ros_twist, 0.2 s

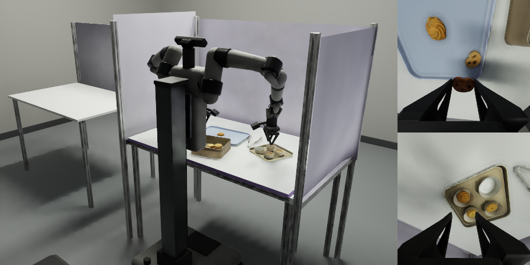R 364 -290 95, 0 0 -100, 73 69 0, 48. L 397 202 77, 2 0 -100, -99 -13 -2, 44. Base. Camera -1317 -1143 819, 73 59 -34, 63 -78 0

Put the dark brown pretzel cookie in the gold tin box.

right_twist: {linear: {x: 0.000, y: 0.000, z: 0.000}, angular: {x: 0.00, y: 0.00, z: 0.00}}
right_gripper: {position: 0.048}
left_twist: {linear: {x: -0.007, y: 0.002, z: -0.001}, angular: {x: 0.00, y: 0.03, z: 0.02}}
left_gripper: {position: 0.042}
cmd_vel: {linear: {x: 0.000, y: 0.000}, angular: {z: 0.00}}
